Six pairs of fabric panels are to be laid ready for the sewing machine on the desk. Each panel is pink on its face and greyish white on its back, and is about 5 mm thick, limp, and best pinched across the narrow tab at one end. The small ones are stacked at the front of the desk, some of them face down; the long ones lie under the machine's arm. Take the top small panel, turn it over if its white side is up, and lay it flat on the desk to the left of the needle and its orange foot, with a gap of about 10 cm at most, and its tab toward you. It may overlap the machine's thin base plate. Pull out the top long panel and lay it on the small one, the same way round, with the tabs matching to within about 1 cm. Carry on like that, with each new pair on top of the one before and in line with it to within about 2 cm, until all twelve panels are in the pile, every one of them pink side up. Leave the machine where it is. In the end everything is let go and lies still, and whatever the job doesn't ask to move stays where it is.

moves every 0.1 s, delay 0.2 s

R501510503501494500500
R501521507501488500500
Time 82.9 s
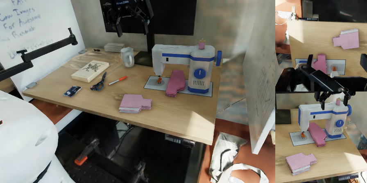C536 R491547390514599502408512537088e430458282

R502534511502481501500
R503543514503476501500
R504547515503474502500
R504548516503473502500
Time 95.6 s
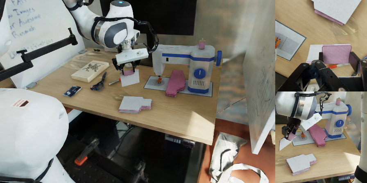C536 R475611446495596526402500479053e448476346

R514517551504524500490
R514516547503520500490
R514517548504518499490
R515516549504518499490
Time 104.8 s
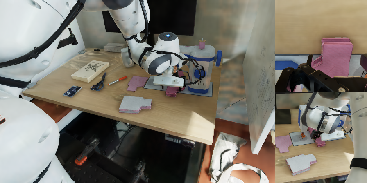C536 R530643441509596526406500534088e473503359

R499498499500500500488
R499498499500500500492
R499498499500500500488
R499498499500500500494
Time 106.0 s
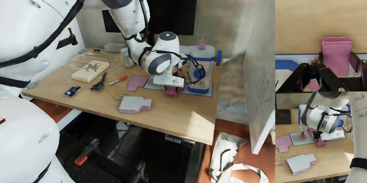C536 R530642441509596526406500534053e473503359

R500494499
R500488499
R500473497
R499459495
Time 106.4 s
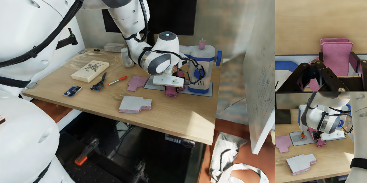C536 R530641440509596526406500534053e473501358

R497443492
R497432489
R496425486
R494423485
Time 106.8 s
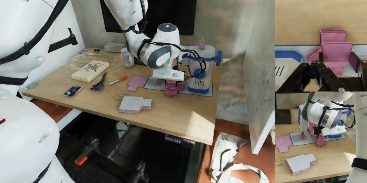C536 R530628440509596528406499534053e470493354

R492424485
R492426485
R493435486
R494444488
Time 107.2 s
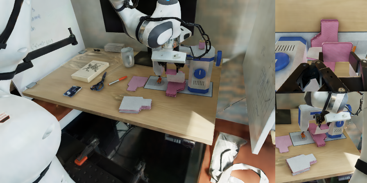C536 R529605438509596527406499533053e464480344

R496465491
R497482495
R499495498
hold
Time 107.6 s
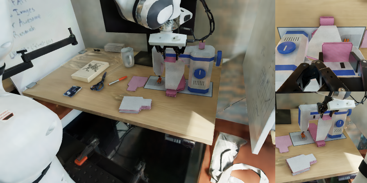C536 R528591435509596528406499534053e460472337

R501502501
R502500502
R502500503
R502500503
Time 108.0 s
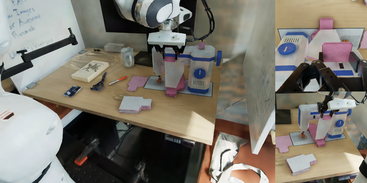C536 R527591434509596527406499534053e459471336

R502500503
R503501503
R503501503
R503501503
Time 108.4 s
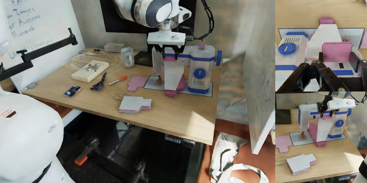C536 R527591434509596527406500534053e459471336

R502501503
R502501502
hold
hold
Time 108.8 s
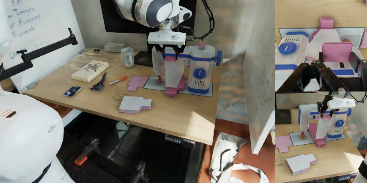C536 R528591435509596526406500534053e459472337

hold
hold
hold
hold
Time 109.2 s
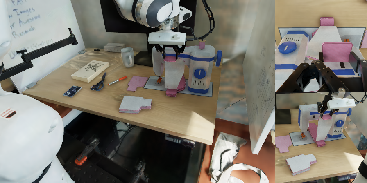C536 R528591435509596526406500534053e459472337

hold
hold
hold
hold
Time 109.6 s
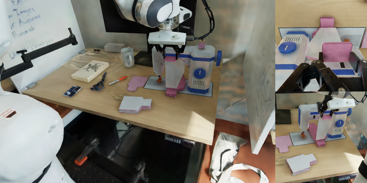C536 R528591435509596526406500534053e459472337

hold
hold
hold
hold
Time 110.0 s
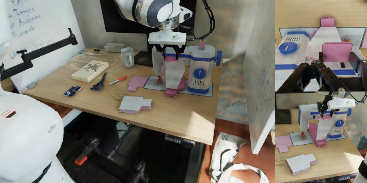C536 R528591435509596526406500534053e459472337

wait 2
R485501505
R471502510
R467502512501500499490
R459502513
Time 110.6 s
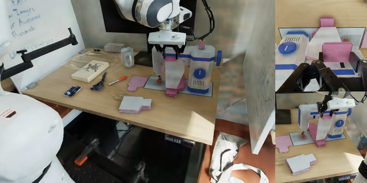C536 R527591435509596526406500534053e459472337

R456502513
R454501513503501498490
R464500509503501498490
R464500508504501497490
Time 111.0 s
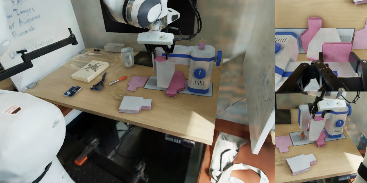C536 R514593441508596526406499533053e456472338

R463500509504501497490
R458500511504501497490
R464499508503501498490
R463499509504501498490
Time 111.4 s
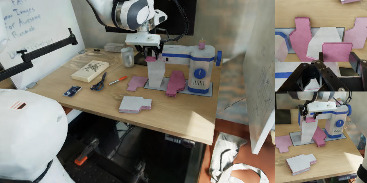C536 R504593445509596527406500534053e452471339

R462499510504501498490
R459499512504501498490
R466499509504500498490
R469500516504500497490
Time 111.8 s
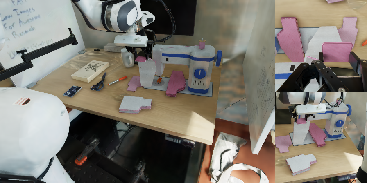C536 R491594449510596528406499534053e448471340

R472501522505501497490
R471502529506501497490
R479504526505501497490
R490505535506501496490
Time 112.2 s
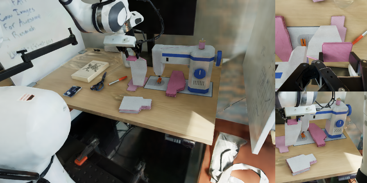C536 R482594453510595530406499534053e446471341

R501505543506501496490
R506506551507501495490
R507506544506500496490
R510507546507500496490
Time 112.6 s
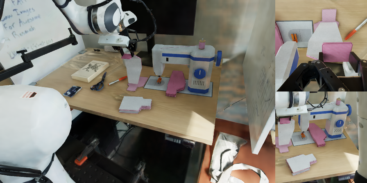C536 R477594463511594534406499535053e443475345

R513506549507500496490
R517505553508500496490
R515505545507500497490
R516506547507500497490
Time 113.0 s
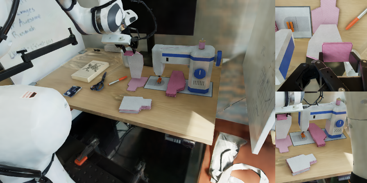C536 R479595474514592537406500534053e444480352

R515507549508500497490
R516507555508500497490
R513507547507500498490
R513508548507500498490
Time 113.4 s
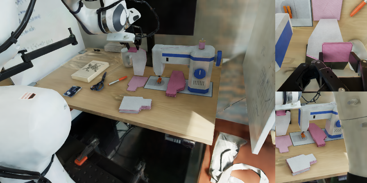C536 R484595485516590541406501534053e445488358

R514509550507500499490
R515508554508500498490
R505514530504500500490
R495519504500500501490
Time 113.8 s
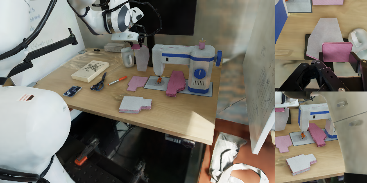C536 R488596495518587546406501535053e447495363

R487520485497500503490
R483521474496500503490
R480523465494500504490
R479523460494500504490
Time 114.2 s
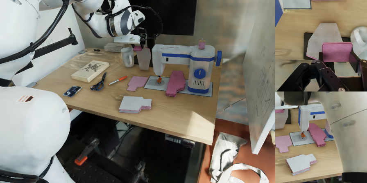C536 R489602497518588545406501535053e448500366

R479525458494500504490
R479527459494500503490
R480528461494500503490
R480531463495500503490
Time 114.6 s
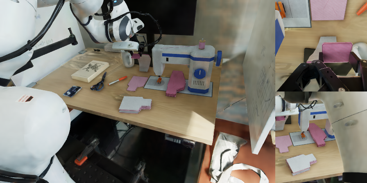C536 R485611487515591538406501535053e448498365

R481533465496500503490
R482533467496500503490
R484534470497500502490
R486536473498500502490
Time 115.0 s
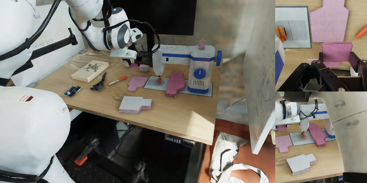C536 R481622477512595530406501534053e447498365

R487538476
R489538479500501501490
R491536483
R492530488
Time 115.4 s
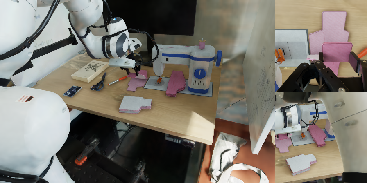C536 R478631469511596526406502534053e447499365

R493524491502501501490
R495516495
R496513497503501501490
R497511498503500500490
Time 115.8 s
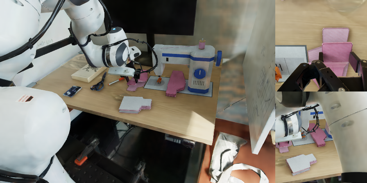C536 R476641465510597523406502534053e447502367

R497511498504500500490
R496512498503500500490
R496512497503500500490
R496512497503500500490
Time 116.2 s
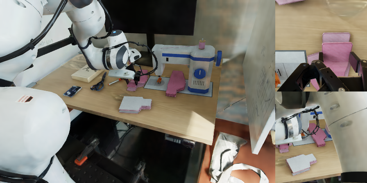C536 R476643464510597524406501534053e448504368

R497511498503500500490
R497508499503501500490
R498505500504501500490
R498503501504501500490
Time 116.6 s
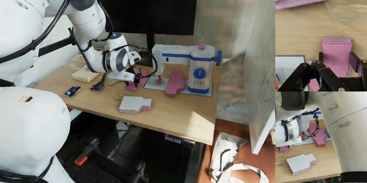C536 R475646463510597523406502534053e448505369

R498502501503501500490
R497502500503500500490
R497502500503500500490
R498502500
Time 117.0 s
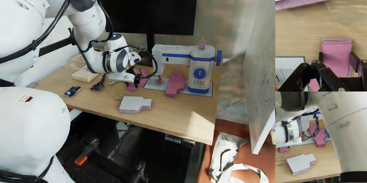C536 R475646463510597524406501534053e448506369

R498502499
hold
hold
hold
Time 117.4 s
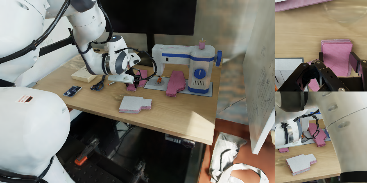C536 R475647463510596526406500535053e447506369

hold
hold
hold
hold
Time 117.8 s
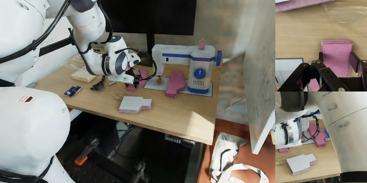C536 R475647463510596526406500535053e447506369

hold
hold
R500498500500500500536
R500498500500500500536
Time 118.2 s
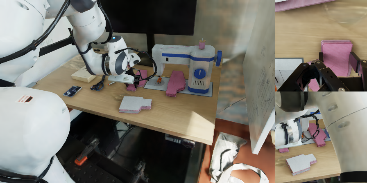C536 R475647463510596526406501534053e447506369

R500497500500501500536
R500497500500501501526
R499484494499506501516
R498471488499512501507
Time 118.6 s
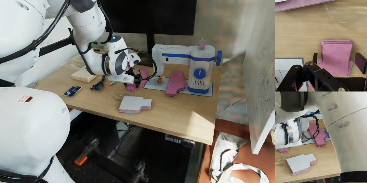C536 R475647463510596526406500534081e447505369

R501467478495518503500
R503468469490522504500
R507473463486524507500
R511478461485525508500
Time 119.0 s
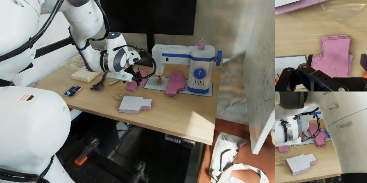C536 R475642462511596525410499543088e446502367

R514482461485525510500
R515485461485525510500
R514486463485525512500
R514485465486525512500
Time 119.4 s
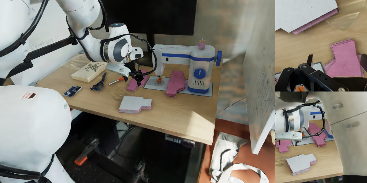C536 R479636451505600508423499564088e445495363

R515485467487525513500
R515484469488525513500
R514485470488525514500
R513487472488524515500
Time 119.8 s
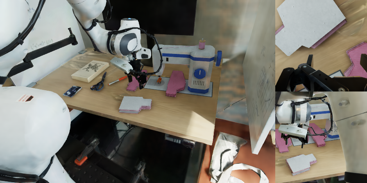C536 R483633441493600497440498580088e450492361

R511489475489523517500
R510492478489523518500
R509495481490522519500
R508499485490521520500
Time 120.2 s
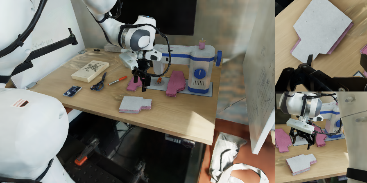C536 R487631434478597491456498590088e456491359

R507505488491520521500
R507509491491519522500
R507511492492519522500
R507512493492518522500
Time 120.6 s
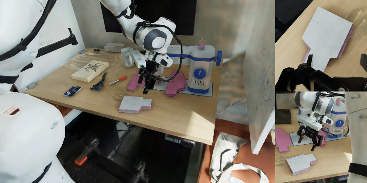C536 R490629428456590492474496597088e464493357

R507511493493518523500
R507510493494518523500
R508510492495518524500
R509509492496517524500
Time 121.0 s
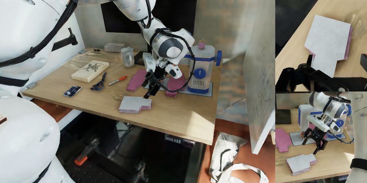C536 R491632424437577498492496600088e475500357

R508510492497516524500
R508511492498515523500
R504514495497510517500
R501515498497506511500
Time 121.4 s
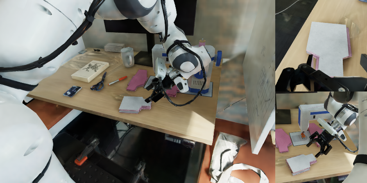C536 R494635421420559513513496599088e486509354

R498513501497502507500
R495511502497500505500
R496509501497499504500
R498510499497500503500
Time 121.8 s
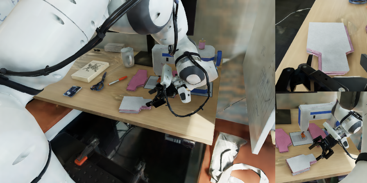C536 R494639421417552518519496598088e491515352

R499511498496500503500
R500509497496500503500
R500507497497500503500
R501504497497500503500
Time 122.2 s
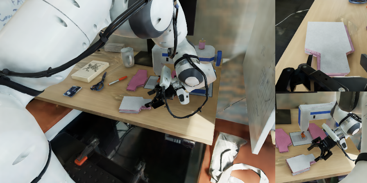C536 R493641421416551518519497598088e491517353

R501503497497500502500
R501502497497499502500
R501502497497499502500
R501502497497499502500
R501502496496500502500
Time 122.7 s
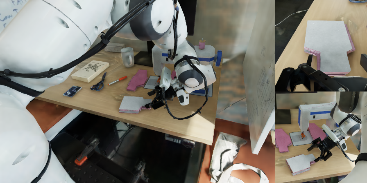C536 R493642422416551518519497598088e491519353

R501501496496500501500
R501501497497500500500
R501500498
hold
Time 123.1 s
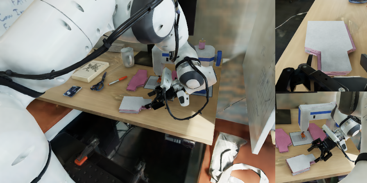C536 R493642421415549518520499598088e492520353

hold
hold
hold
hold
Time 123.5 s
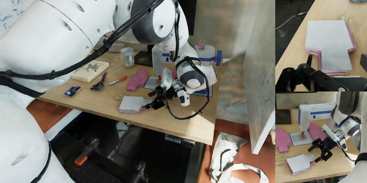C536 R494642421415550517519500598088e492520353

R499499499500499500494
R499499499500499500494
R500499500500500500487
R500499500500500500492
R501499500500500500488
R501499500500500500494
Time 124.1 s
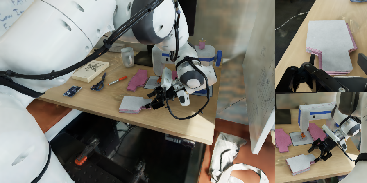C536 R493642421415550516519500598074e492520353

R501499500500500500462
R500500500500500500467
R500500500500500500469
R500500500500500500480
